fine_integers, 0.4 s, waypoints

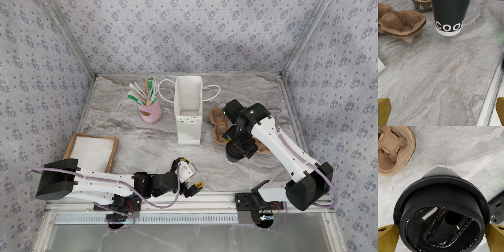R 177 -200 183, 3 -2 -100, -70 -71 -1, 77. L 92 -23 117, 45 -75 -48, -86 -52 0, 93. Camera -166 -11 952, 50 1 -87, 0 -100 -1
17707,-19999,18315,28992,-11945,511,7726,9239,-2334,11660,20349,-11520,12124,9260

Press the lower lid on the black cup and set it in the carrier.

22609,-32031,19315,30030,-10006,2374,7244,9241,-2037,11581,20504,-11636,12079,9280
